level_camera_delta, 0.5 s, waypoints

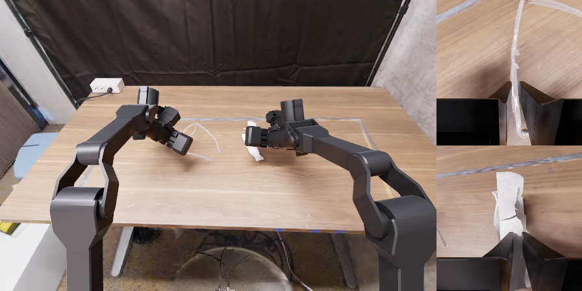R 138 535 528, -36 67 65, 93 33 18, 7. L -158 537 530, 29 83 48, 83 3 -55, 6. Camera 607, -1 73 68, 100 2 0

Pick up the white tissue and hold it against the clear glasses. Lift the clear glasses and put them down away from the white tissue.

R540534508497506505494 L486530516496489497494
